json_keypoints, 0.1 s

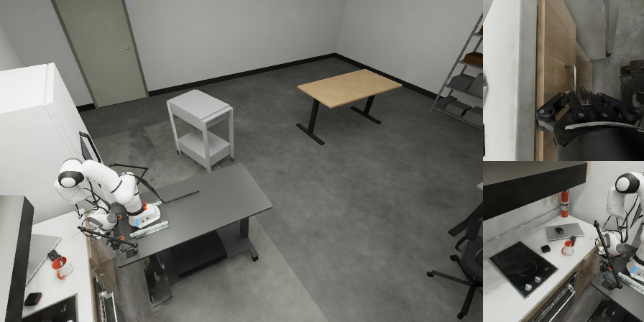R 323 -56 -109, 51 -34 -79, -85 -4 -53, 14. Camera -183 1389 1584, -33 -68 -65, -90 44 0
{"arm": {"points": [261.8, -15.5, -14.9, 337.7, -55.8, -100.3, 308.7, -57.2, -118.6]}}

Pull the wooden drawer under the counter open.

{"arm": {"points": [240.1, -16.9, -10.8, 307.9, -53.4, -104.3, 277.9, -54.5, -119.5]}}
